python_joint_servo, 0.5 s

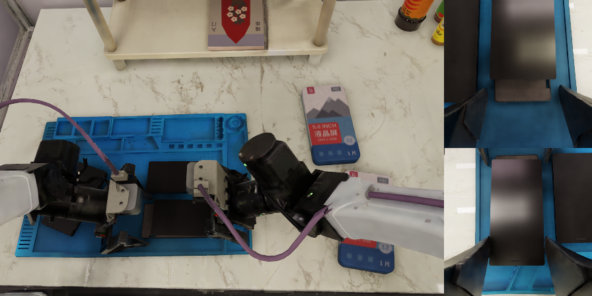R joints 51 98 46 10 -31 -25, 192 60 50, -1 83 -56, 100 1 0, 67. L joints 2 83 30 -37 56 91, 190 190 21, 3 -83 -56, -100 -4 0, 85. Camera 1 1 701, 45 6 -89, 3 -100 -5
right.servo_j([0.889, 1.714, 0.811, 0.174, -0.542, -0.435])
right.gripper.move(0.067)
left.servo_j([0.040, 1.447, 0.528, -0.651, 0.973, 1.580])
left.gripper.move(0.085)

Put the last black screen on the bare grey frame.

right.servo_j([0.915, 1.785, 0.880, 0.186, -0.539, -0.436])
right.gripper.move(0.055)
left.gripper.move(0.086)
